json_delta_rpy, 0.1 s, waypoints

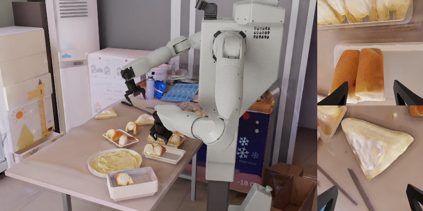R 533 -322 149, -33 -15 -93, 84 39 -36, 88. L 325 128 90, 4 -41 -91, -92 34 -19, 59. Camera 124 1788 903, 12 -93 -34, -99 -13 0

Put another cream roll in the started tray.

{"right": {"position": {"x": 2.0, "y": 0.3, "z": 1.8}, "rotation": {"roll": 0.3, "pitch": 0.6, "yaw": 0.2}, "grip": 1.00}, "left": {"position": {"x": 1.2, "y": -7.9, "z": -25.7}, "rotation": {"roll": -0.6, "pitch": -0.3, "yaw": 1.3}, "grip": 0.67}}
